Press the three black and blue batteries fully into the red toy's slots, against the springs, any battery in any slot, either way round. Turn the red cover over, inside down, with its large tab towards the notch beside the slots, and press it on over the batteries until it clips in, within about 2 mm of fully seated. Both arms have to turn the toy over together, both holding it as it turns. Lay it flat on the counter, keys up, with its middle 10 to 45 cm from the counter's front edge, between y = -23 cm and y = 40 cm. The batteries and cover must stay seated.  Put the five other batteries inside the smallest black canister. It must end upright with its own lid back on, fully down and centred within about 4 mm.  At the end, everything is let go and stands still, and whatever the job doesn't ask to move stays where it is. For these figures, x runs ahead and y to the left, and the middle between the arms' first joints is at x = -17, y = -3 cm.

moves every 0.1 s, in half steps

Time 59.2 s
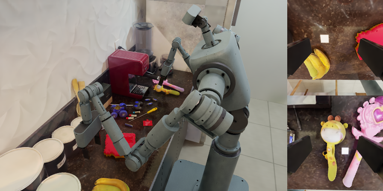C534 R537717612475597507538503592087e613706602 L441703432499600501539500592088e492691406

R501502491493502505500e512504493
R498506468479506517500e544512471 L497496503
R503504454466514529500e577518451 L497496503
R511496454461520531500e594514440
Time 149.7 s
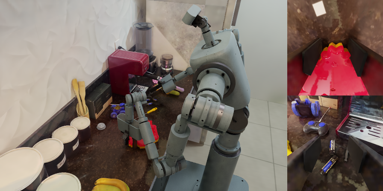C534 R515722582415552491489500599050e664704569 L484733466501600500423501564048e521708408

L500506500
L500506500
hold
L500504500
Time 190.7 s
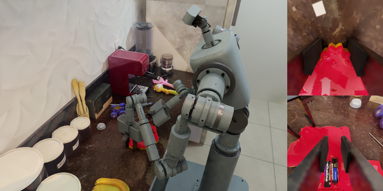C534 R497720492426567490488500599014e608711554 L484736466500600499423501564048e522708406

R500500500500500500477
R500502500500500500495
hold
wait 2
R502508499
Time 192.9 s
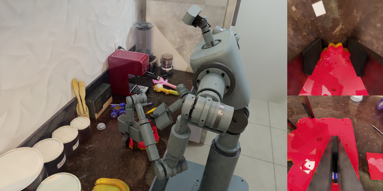C534 R501726492425566491488500599000e614712556 L484736466501600500424501565048e522708406

R502508499
R500510500
R501510502
R503508501e512500493
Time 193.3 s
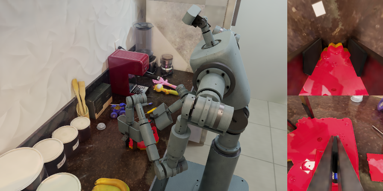C534 R501726492425565491488500599000e614712556 L484736466500600499424501565048e522708406

R502510499e514500492
R500500500
R500500500
R502502499
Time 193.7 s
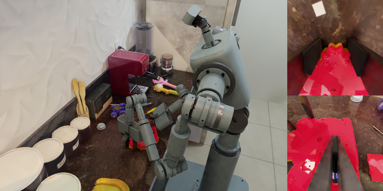C534 R500726492425565491488500599000e615712555 L484736466500600499423501564048e522708406

hold
R500500500
R500498500
R500498500
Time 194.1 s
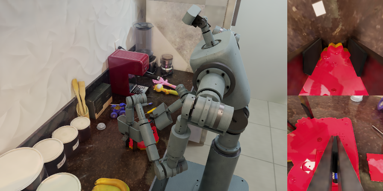C534 R500726492425566491489500599000e615712554 L484736466501600499423501564048e522708406

R498500501
R497500499
hold
R499490498
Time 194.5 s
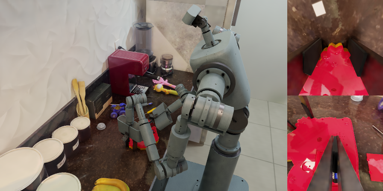C534 R500726492426566492488500599000e614712554 L484736466501600500423501564048e522708406

R499480498
R506488500
R513500501
R511512500
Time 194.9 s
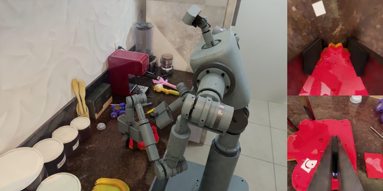C534 R501724492425566491488500599000e614712553 L484736466501600500423501564048e522708406

R504520500
R503492501
R503462501
R516448491499500503540
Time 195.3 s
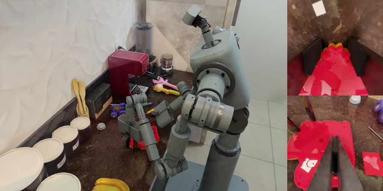C534 R502722492426567492489500599000e614711553 L485736466501600500424501565048e522708407

R531444485499500503540
R520470492500500500540
R503490497500500500520
R500500500500500500505
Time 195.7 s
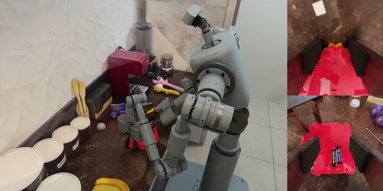C534 R507716490426567491488500599055e615711550 L485736466501600500423501564048e522708407

hold
hold
hold
R492504501500500500485
R486506503500498500485
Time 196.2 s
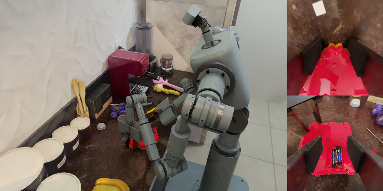C534 R506716490426567491488500599044e615711550 L485736466501600500423501564048e522708407

R488508503500498500495
R487508505
R489508505
R489506505
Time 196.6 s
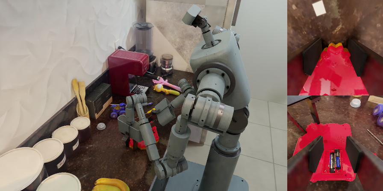C534 R504718491426567491488500599042e613711551 L485736466501600500423501564048e522708407

R492504501
R492504501500500500483
R493506503500500500483
R493504503500500500495
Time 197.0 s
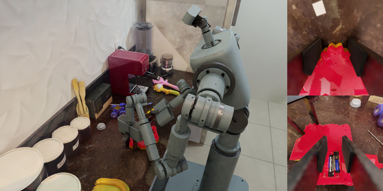C534 R502719491426567491487500599027e612711552 L485736466501600500423501564048e522708407

R493504503e485500511
R494504502e485500511
R494502502
R496502500
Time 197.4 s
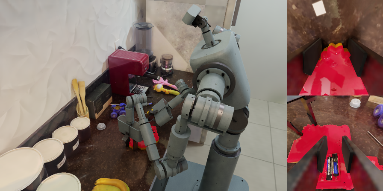C534 R500719492426567491488500599026e610711553 L485736466501600500423501564048e522708407

R494502500
R496504502
R496502502
R496502502
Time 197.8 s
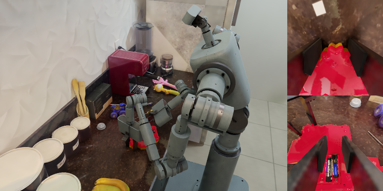C534 R500720492426567491487500599026e610711554 L485736466501600500423501564048e522708407

R496502502
R496502500
R496502500e489500509
R496502502e487500512
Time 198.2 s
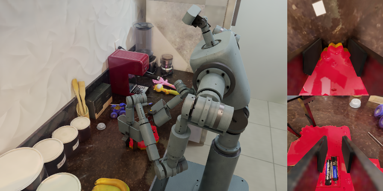C534 R498720492426566491488500599026e609711554 L485736466501600500423501564048e522708407

R494502502
R496502502
R498502501
hold
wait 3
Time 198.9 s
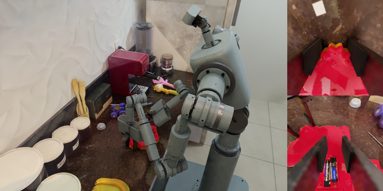C534 R498721492426567491488500599026e608711555 L485736466501600500423501564048e522708407

R507510501499500498506
R514518498499500498506
R514518498
R514518498
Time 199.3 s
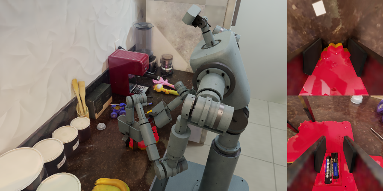C534 R500724492426567490487500599032e610712556 L485736466501600500423501564048e522708407

R513516501
R511512500
R505506502500500500488
R502502504500500500488
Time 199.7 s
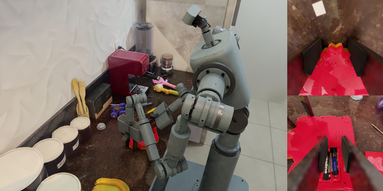C534 R502726493426567491488500599024e612712557 L484736466501600500423501564048e522708407

R500500504500500500491
R500500506500500500494e512500497
R500500504e511500495
hold
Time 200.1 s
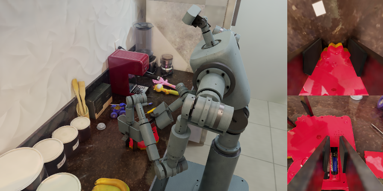C534 R502726493426567490487500599017e613712557 L484736466501600500423501564048e522708407

R501500497500500500507
R500500496500500500507
R483480496
R468458496
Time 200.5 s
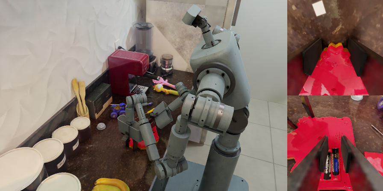C534 R500724493427568491487500599023e612712556 L484736466501600500423501564048e522708407

R477470497
R492492497
hold
hold
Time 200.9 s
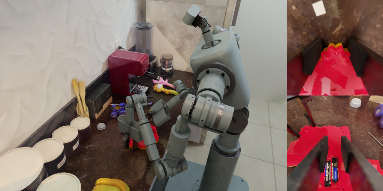C534 R498721492426567491488500599023e609711554 L484736466501600500423501564048e522708407

hold
R500500500500500500477
R500500500500500500477
R500500500500500500494
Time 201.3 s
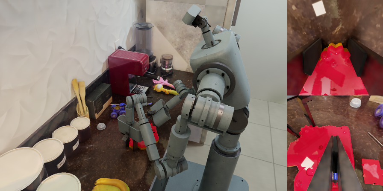C534 R498721492426567491488500599000e609711554 L484736466501600500423501564048e522708407

hold
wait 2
R504506498
R506514498
R506518498
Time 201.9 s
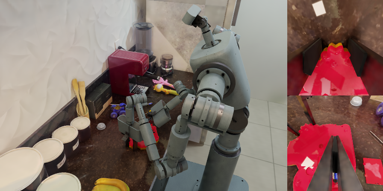C534 R498722492426567490487501599000e610711554 L484736466501600500423501564048e522708407

R506516498
R509512501
R512506502
R512504502
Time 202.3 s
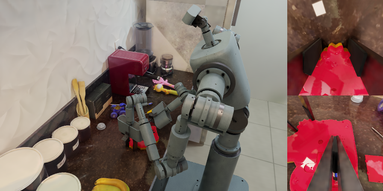C534 R500724492426567491488500599000e612712555 L484736466501600500423501564048e522708407

R509504501
R509506501
R510506503
R505506502
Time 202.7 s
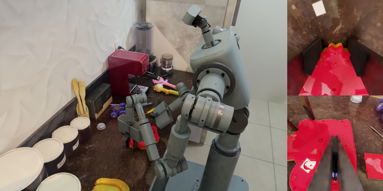C534 R501724492426566490488500599000e613712556 L485736466501600500424501565048e522708407

R502510499
R502510499
R502510499
R500508500
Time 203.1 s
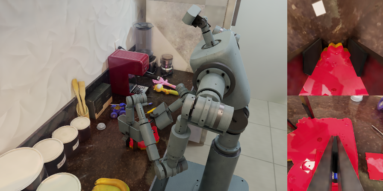C534 R501726492425566491488500599000e614712556 L485736466501600500424501565048e522708407

R503508501
R503510501e513500495
R500508500e512500493
R502508499
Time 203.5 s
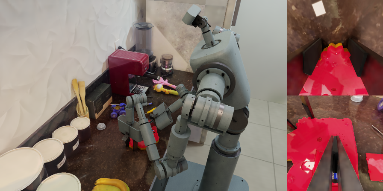C534 R501726492425565490487500599000e615712556 L484736466501600500424501565048e522708407

R503510501
R503510501
R503510501
R502502499
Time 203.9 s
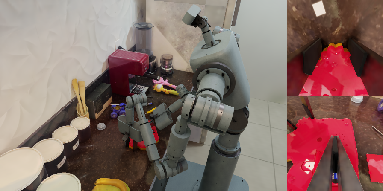C534 R500726492424565490487500599000e616712556 L484736466501600500423501564048e522708407

R500500500500500500500
R500500500500500500500
R506512500
R502502499
R502500499
R501498502
R501498502
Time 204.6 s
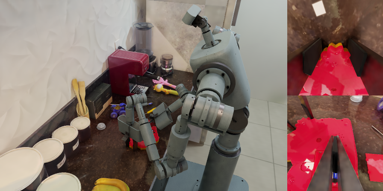C534 R501726492425565490488500599000e615712555 L485736466501600500424501565048e522708407

R497500499
R497500499
R500498500
hold
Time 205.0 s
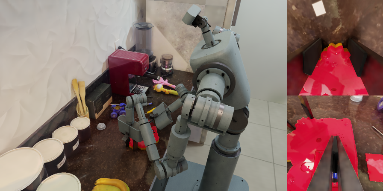C534 R500726492425566491488500599000e615712555 L485736466501600500424501565048e522708407

hold
R502498499
R506498500499502498500
R508500499
R508500499
R504502500
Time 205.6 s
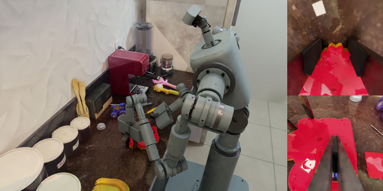C534 R501725492425566491489501599000e616712554 L485736466501600500424501565048e522708407

R506502500
R508502499
R506504498
R504504498
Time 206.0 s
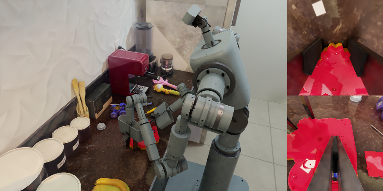C534 R502725492425566491489501599000e616712554 L485736466501600500424501565048e522708407

R504506500
R504506500
R504506498
R502508499
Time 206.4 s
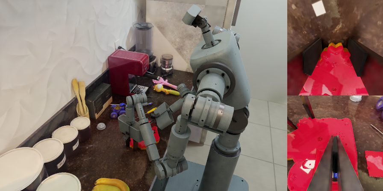C534 R502726492425565491489501599000e617712555 L485736466501600500425501566048e522708407

R502508499
R502506499
R503508501
R503506501
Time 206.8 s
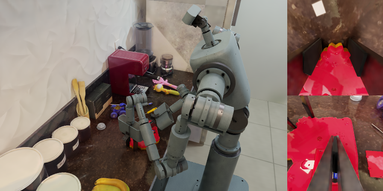C534 R502726492425565491489501599000e617712555 L485736466501600500425501566048e522708407

R502506499
R504508498
R504508500
R502508499
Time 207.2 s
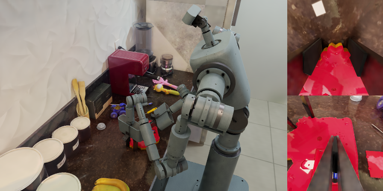C534 R502726492424565491489501599000e617712555 L485736466501600500425501566048e522708407

R500500500
R500500500
R500504500
R502504499
R502504499
R503500501499502498500
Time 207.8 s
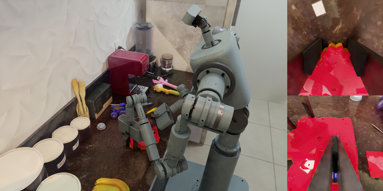C534 R502726492425565491489501599000e617712555 L485736466501600500425501566048e522708407

R503496501498504496500
R504496498
R506496498
R506498500
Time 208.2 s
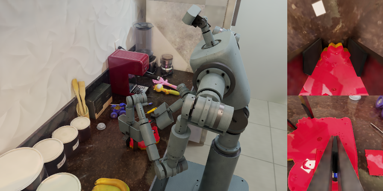C534 R502725492426566492490501600000e617712553 L485736466501600500425501566048e522708407

R506500500
R504502500
R506502500
R506502500
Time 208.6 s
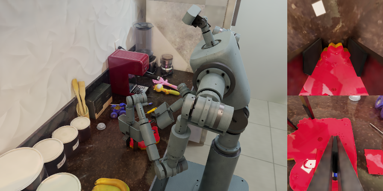C534 R503725492425566492491502600000e617712553 L485736466502600500425501566048e522708407

R506504500
R506504500
R508504499
R506504500
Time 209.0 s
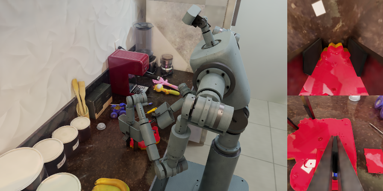C534 R504725492425566492491502600000e618712553 L485736467502600500426501567048e522708407

R504504500
R502504499
R502504499
R504504498
R504504498
R504504498
R503504501
R504504500
R504506498501502497500
R502508499503504497500
R503506497
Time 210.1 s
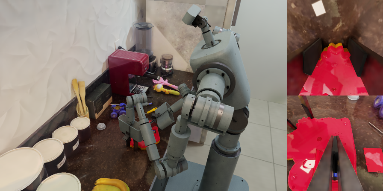C534 R503725493425566494492500600000e618712552 L485736467502600500426501567048e522708407

R503506497
R504508498
R504508498
R504508498
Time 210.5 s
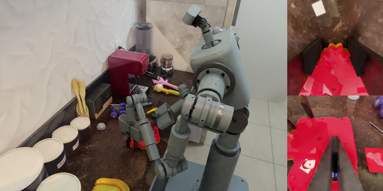C534 R503726492425566494492500600000e618712552 L485736467502600500426501567048e522708407

R504508498
R504508498
R504508498
R504510500
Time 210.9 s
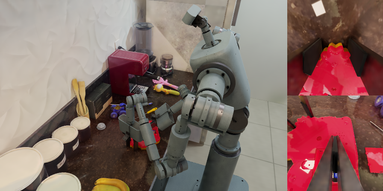C534 R503726492425566494492500600000e618712552 L486736467502600500426501567048e522708407

R504510500
R504508498
R504508498
R500500500
hold
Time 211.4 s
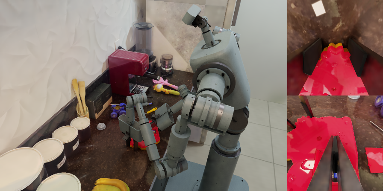C534 R503726492425566494492500600000e618712552 L485736467502600500426501567048e522708407

R502504499
R502506499
R502504499
R498504501
R494504502498500501500
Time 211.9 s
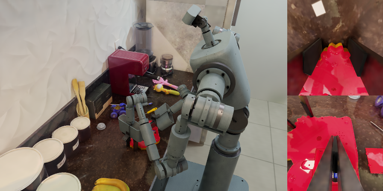C534 R503726492426566494492500600000e617712552 L485736466502600500426501567048e522708407

R493502503
R493504503
R496504502
R496502502
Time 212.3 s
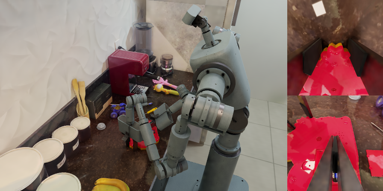C534 R502726492425566493492501600000e617712553 L485736466501600499424501565048e522708407

R494500502
R494500502
R496500502
R494498500
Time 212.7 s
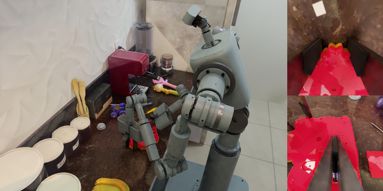C534 R501726492426567493492501600000e615712552 L484736466501600499423501564048e522708407

R489496500
R487496501
R487494501
R494496500
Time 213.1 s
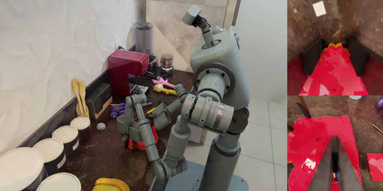C534 R499726492427568493492501600000e614711552 L484736465500600499422501562047e522708406

hold
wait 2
R497498499501494502500
R496496500502486504500
R494496502501492502500
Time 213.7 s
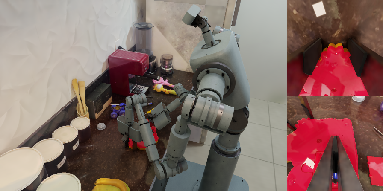C534 R499726492426567489486501599000e613712554 L484736465500600499423501564047e522708406

R494498502
R496498500
R496498500
Re489500509
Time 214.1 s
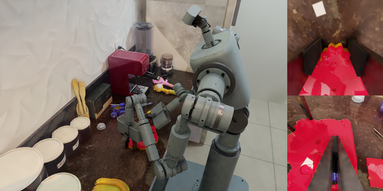C534 R498726492426567490486501599000e612712555 L484736465500600499423501564047e522708406

R496500500e487500510
R494498500
R496498500
R495498498
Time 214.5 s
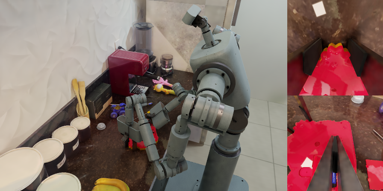C534 R497725492426567490486500599000e610711556 L484736465500600499423501564047e522708406

R496500500
hold
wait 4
R501482497500500500525
R503462497500500500525
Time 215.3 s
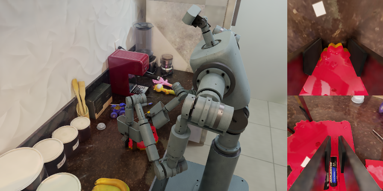C534 R497724492427568490486500599019e609711555 L484736465500600499423501564047e522708406

R501472497498500501512
R499492498
hold
hold
